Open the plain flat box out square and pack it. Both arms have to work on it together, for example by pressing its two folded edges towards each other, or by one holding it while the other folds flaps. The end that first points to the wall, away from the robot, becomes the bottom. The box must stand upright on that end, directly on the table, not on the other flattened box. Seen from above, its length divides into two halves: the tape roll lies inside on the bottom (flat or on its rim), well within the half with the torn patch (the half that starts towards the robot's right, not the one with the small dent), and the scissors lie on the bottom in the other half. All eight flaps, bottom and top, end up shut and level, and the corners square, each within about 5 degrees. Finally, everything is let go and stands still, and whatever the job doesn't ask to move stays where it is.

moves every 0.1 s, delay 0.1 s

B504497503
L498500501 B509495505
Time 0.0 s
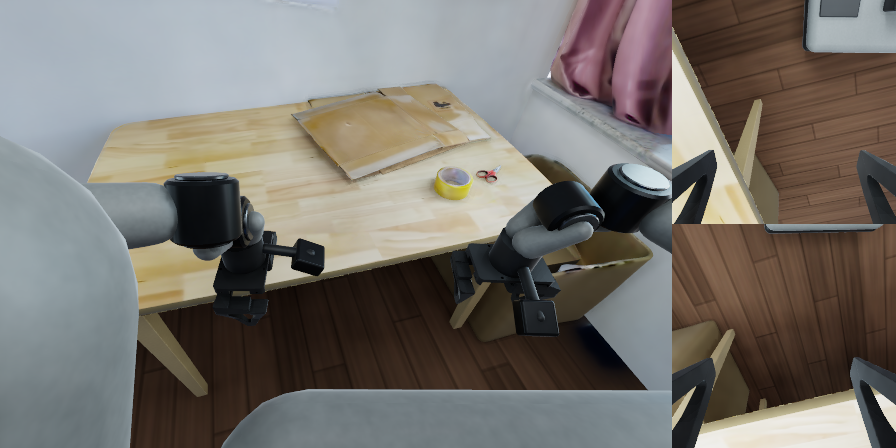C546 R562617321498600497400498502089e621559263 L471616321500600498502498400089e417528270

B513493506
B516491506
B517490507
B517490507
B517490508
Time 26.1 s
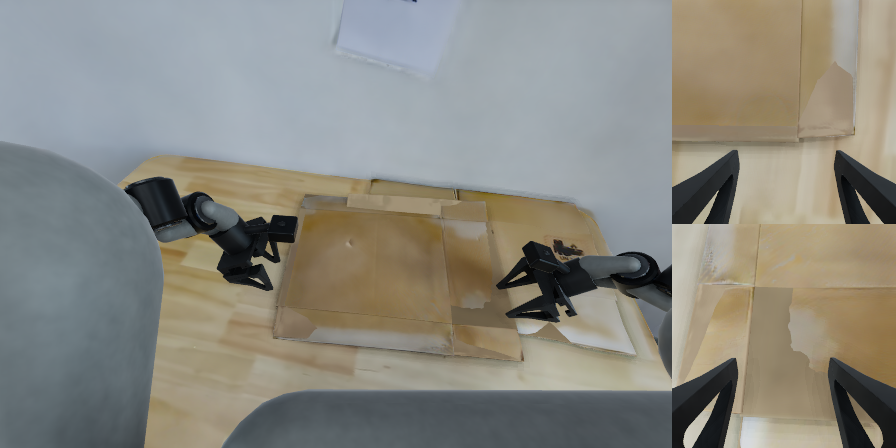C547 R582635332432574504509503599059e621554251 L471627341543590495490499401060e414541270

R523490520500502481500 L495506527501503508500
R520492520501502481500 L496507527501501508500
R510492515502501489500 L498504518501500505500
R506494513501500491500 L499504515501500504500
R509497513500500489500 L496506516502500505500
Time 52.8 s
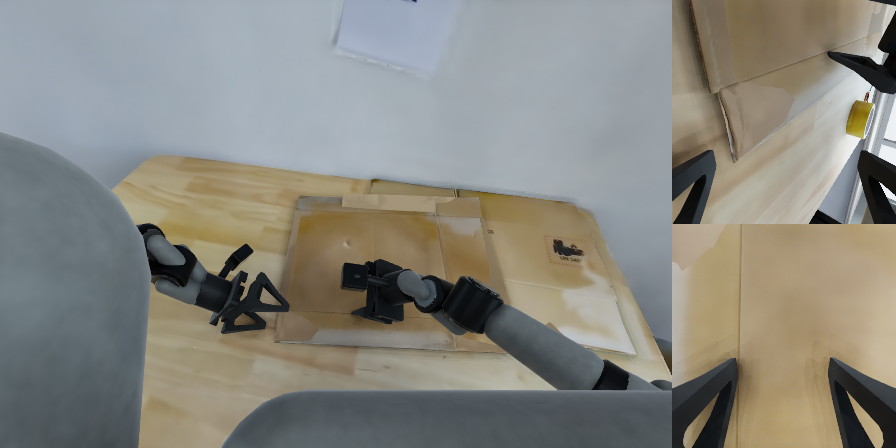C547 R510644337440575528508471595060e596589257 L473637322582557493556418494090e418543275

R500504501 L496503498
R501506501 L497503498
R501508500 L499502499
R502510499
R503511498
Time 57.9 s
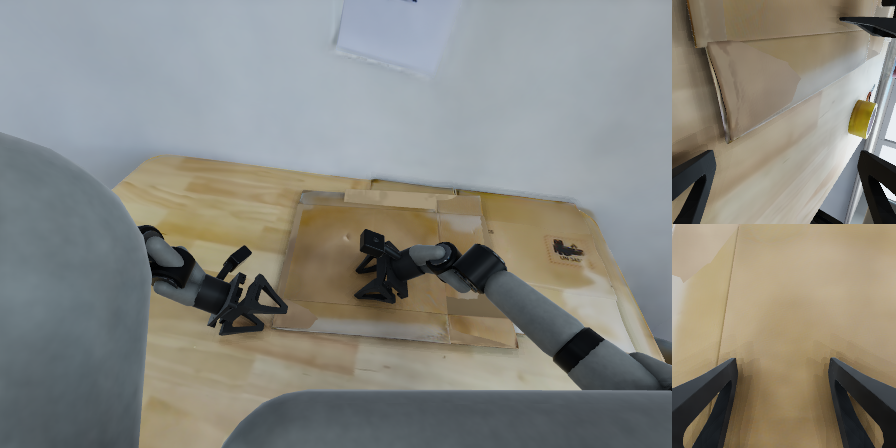C547 R511645346424565505509502600060e590591265 L472638322582557493557418495090e418543275

R501496503
R500496502
R499496501
R499497501
R499498501
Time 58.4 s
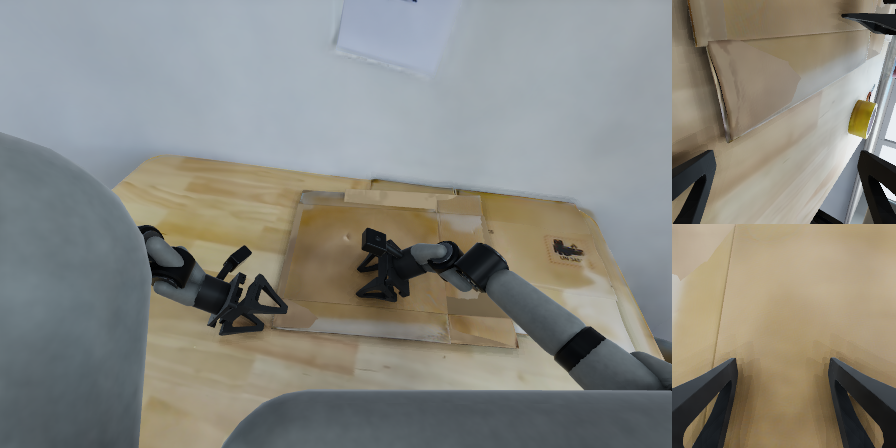C547 R512645347424565506509502600060e590590265 L472638322582557493557418495090e418543275

R499498500
R499498500
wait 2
R500502500
R500506500
R499507500
R500510499
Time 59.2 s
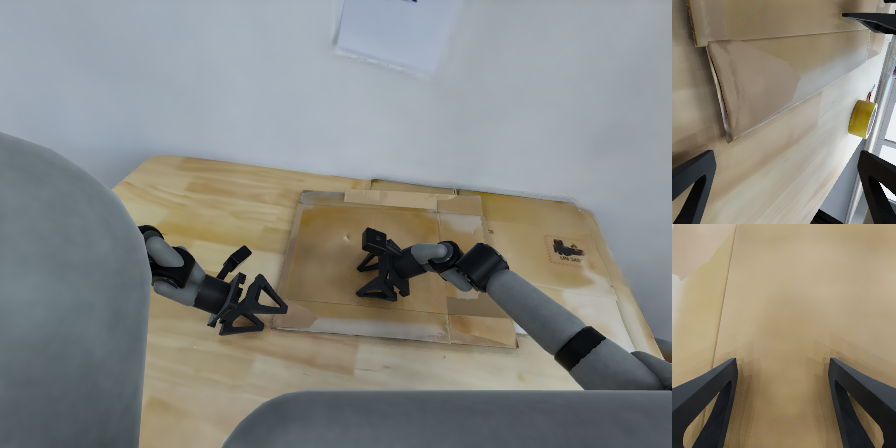C547 R512645347423564506508501600060e590590265 L472638322582557493557418495090e418543275

R501511499
R502511499
R503511498
R503511498
R503511498
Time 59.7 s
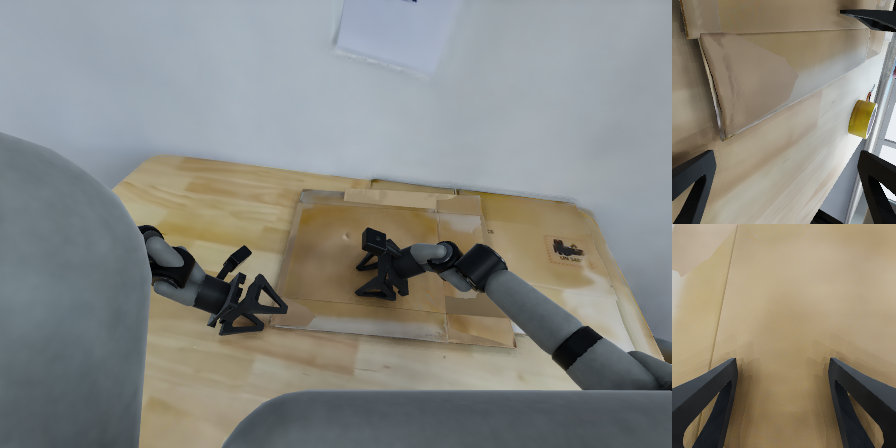C547 R512645347423563506508500600060e589591266 L472638322582557493557418495090e418543275

R504510498
R504510498
R504510498
R504510498
R504510497
R504510497
R503510498
R503510498
R503511498
R504511497
R504511497
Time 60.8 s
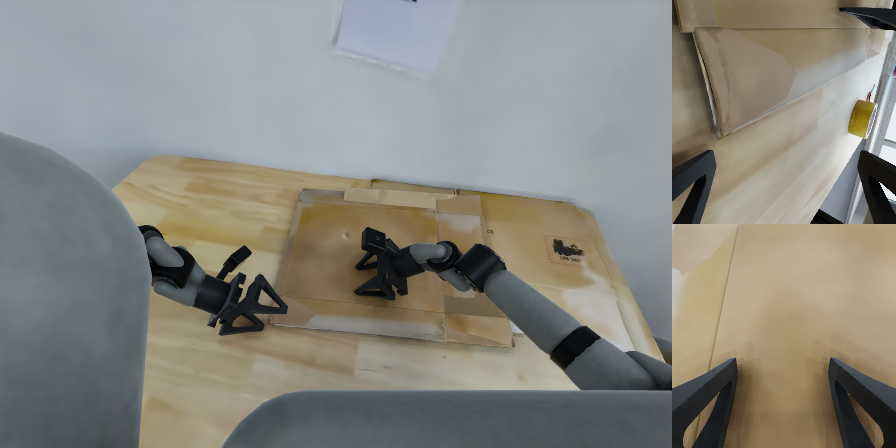C547 R511645348422563506508499600060e589591266 L472638322582557493557418495090e418543275

R503510497
R503511497 L498501505
R503511497 L497501510499501499500
R504511497 L497501513
R504511497 L501500513
R504511497 L503500509500502499500
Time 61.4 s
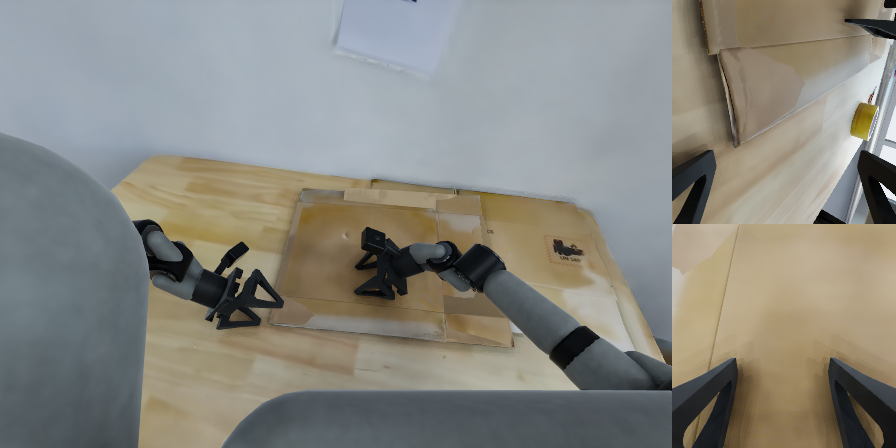C547 R511645348422562506508499600060e589591266 L470639326582557493557418495090e419545277

R504511497 L505500507
R504512497 L509499503
R503511496 L509498501
R504511496 L508498500
R504512496498501498500 L507498501
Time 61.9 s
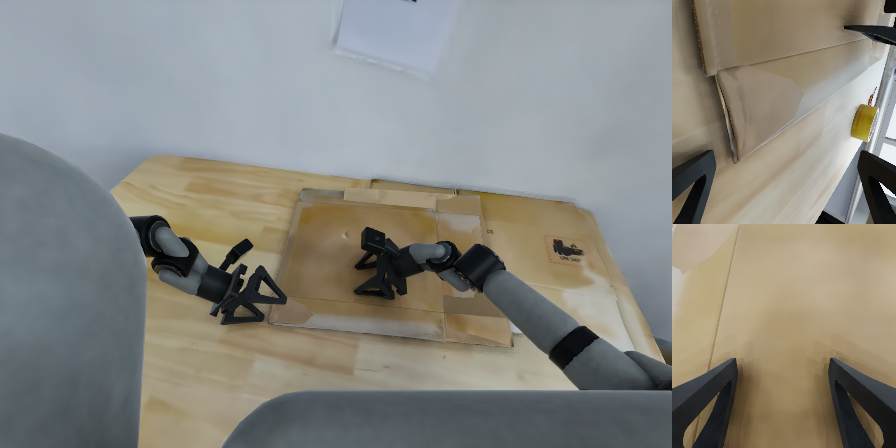C547 R511645348422562506508499600060e589591266 L472640327582557492557418494090e421546279

R504512496498501498500 L507498501
R504512496 L508498501
R504511496 L509498500
R504511496498501498500 L510498500
R504511496498501498500 L510497500
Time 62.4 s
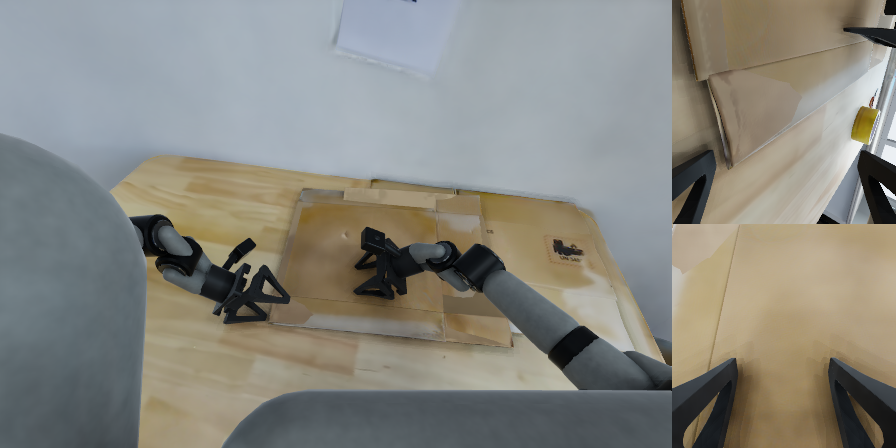C547 R511645348422562506507499600060e589591266 L473640328581558492558419494090e421546279

R504511496498501498500 L509497500
R504511496498501498500 L509497499
R504511496498501498500 L509497500
R504511496498501498500 L509497499
R504511495498500498500 L508497499
R504511495498500498500 L507497500
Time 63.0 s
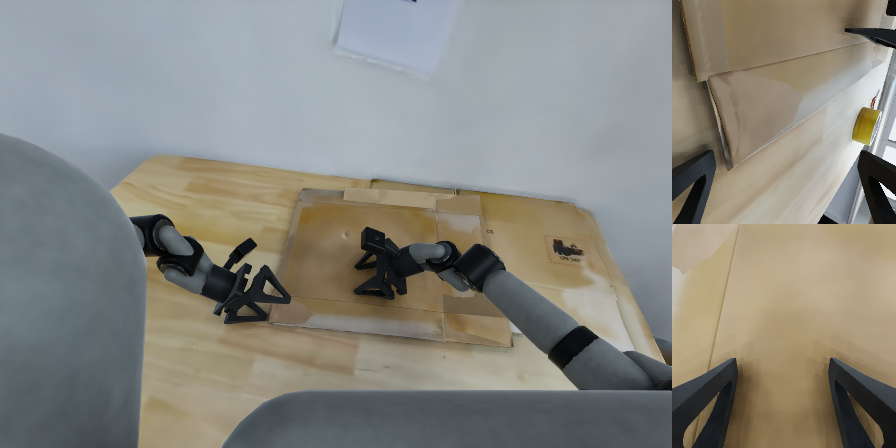C547 R511645348422562507507499600060e589591266 L473640327581559492558419494090e421546279

R504510496498501498500 L506497500
R504510496498501498500 L505497501
R503510496498501498500 L505498501
R503510496498501498500 L504498501
R503510495498501498500 L504498501
R503510495498501498500 L503495501
R503510495497501498500 L503492502
R503510495497501498500 L503491502
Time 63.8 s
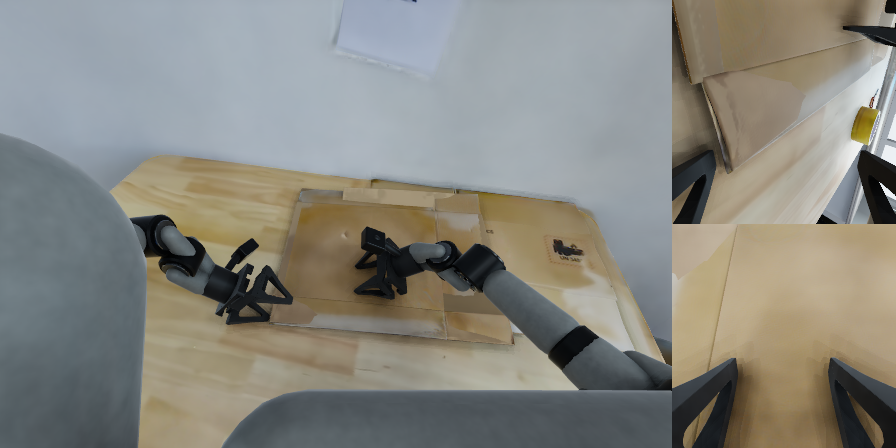C547 R511645349422562507507499600060e589591266 L474639327581558492558419494090e421546279

R503510495498501498500 L503490503
R503510495498501498500 L503489504
R503509495497501498500 L503488505
R503509495497501498500 L503488505
R503509495498501498500 L503488505
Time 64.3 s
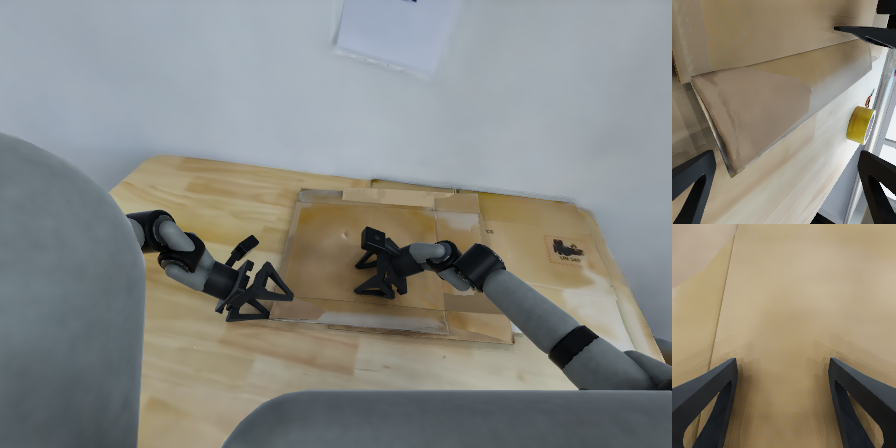C547 R511645349422563507508499600060e589591266 L474637328581558491558419495090e421545279

R503509495 L502491504
R503509494498500498500 L502494503
R503510494498500498500 L502495503
R503510495498501498500 L502495503
R503509495 L502495502
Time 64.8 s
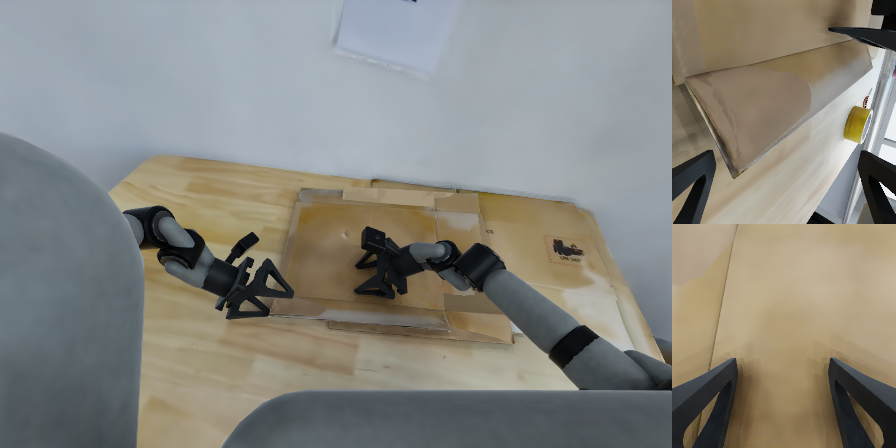C547 R511645349422563507508499600060e589591266 L475636328581558491558419495090e420544279

R503510494498500498500 L501496501
R502510494497500498500 L501497501
R502510495 L501498501
R502509495 L501499501
R502510495
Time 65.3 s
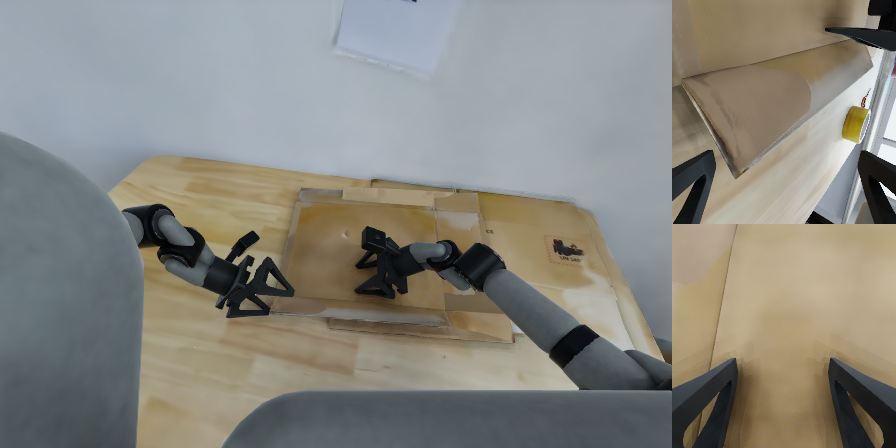C547 R511645349423563507508499600060e589591267 L475635328581557491557418494090e420543279

R502510495
R502510495
R502510495
R502510494
R502510494
R502504497 L492497501500500501466
R503499498 L484494502500500501466
R506497512498502500500 L484488499501500505478
R509497525498503501500 L486486497502500510500
R508500520 L490492496501500508500
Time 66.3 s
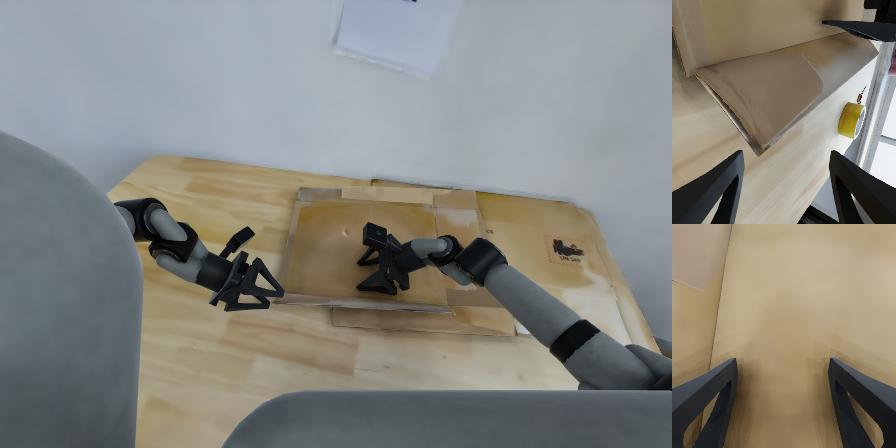C547 R513645352422563505508502600060e588590269 L474628329581559492558419493055e419540277

R507498524 L489498492502501510500
R509498531500502500500 L490500486502502513500
R511499531500504500500 L492500488502502512500
R506498519 L493500499508504509500
R501497511 L493505499512507508500
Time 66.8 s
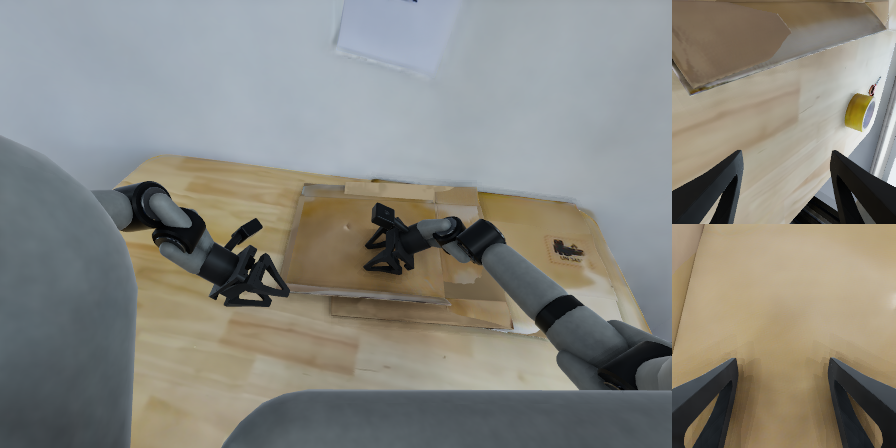C547 R518644364423563508513503599059e584588276 L476624326574566491565425485055e418533275

R500499506 L496509496514510508500
R500500503 L496511497515511507500
L497510499516512506500
L498509500515511505500
L499509499515511505500
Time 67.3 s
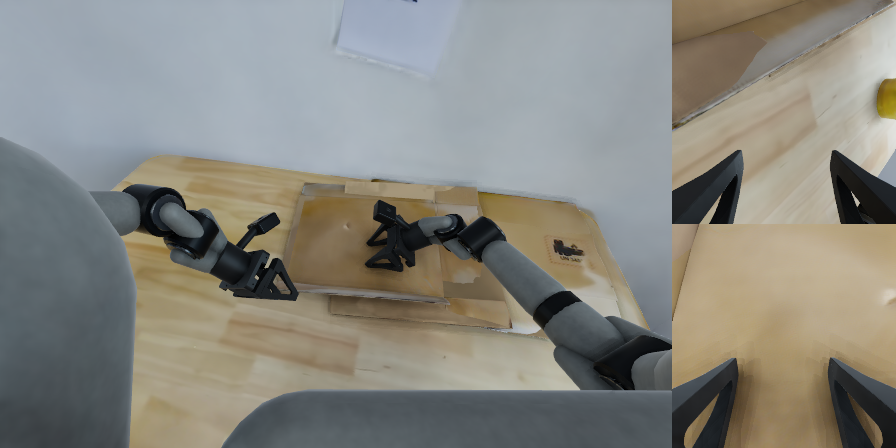C547 R518644365423563508513503599059e583588277 L480625325569572495562437453055e417531273

L500510499515512505500
L500509499515512505500
L500509499516511504500
L500508499516511504500
L499509500516511505500
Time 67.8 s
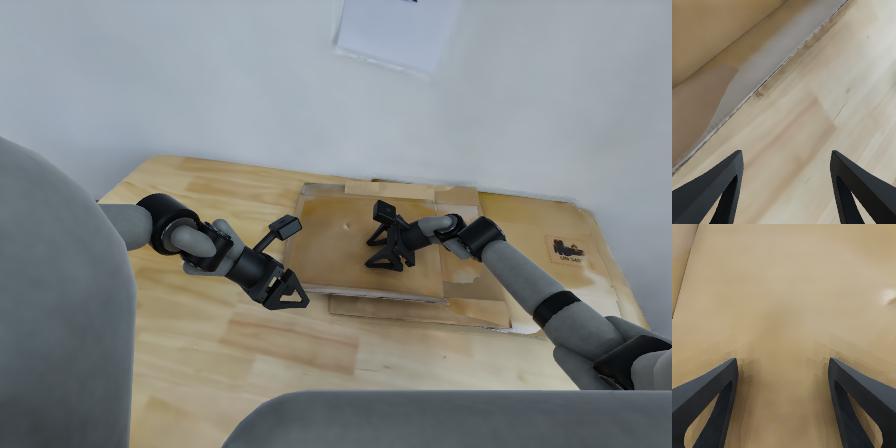C547 R518644365423563508513503599059e583588277 L485626325566575500550456425055e416531272

L499509501516511505500
L500509500516511504500
L500510501516511504500
L501509502516511504500
L502509502517510504500
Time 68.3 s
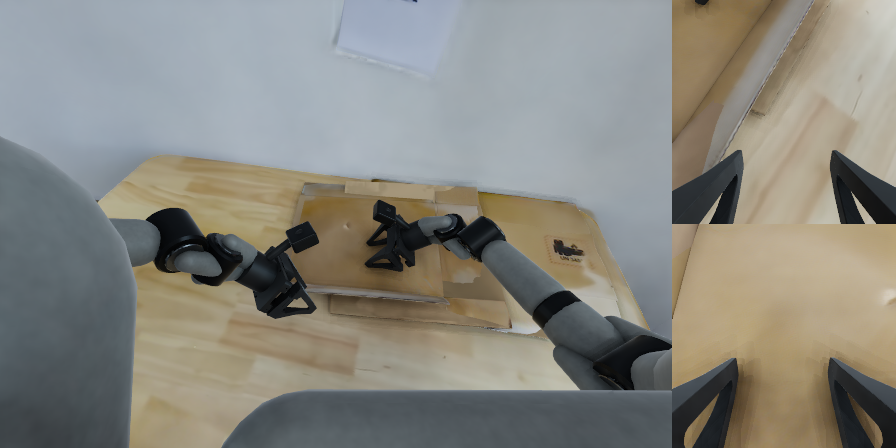C547 R518644365423563508513503599059e583588277 L489627326564577505532480407055e416531271

L504508501517510503500
L504509500516511503500
L503509501516511503500
L504508501517511503500
L503509501517510503500
